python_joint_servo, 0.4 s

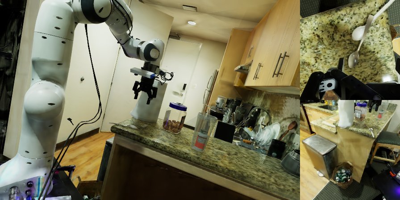R joints -19 -2 31 -113 3 111 -3, 530 119 154, 0 2 -100, -22 98 2, 87. Camera -211 -669 341, 71 69 -15, 70 -66 26
arm.servo_j([-0.337, -0.044, 0.540, -1.980, 0.044, 1.937, -0.049])
arm.gripper.move(0.087)

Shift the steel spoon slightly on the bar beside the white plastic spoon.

arm.servo_j([-0.332, -0.048, 0.540, -1.973, 0.028, 1.920, -0.028])
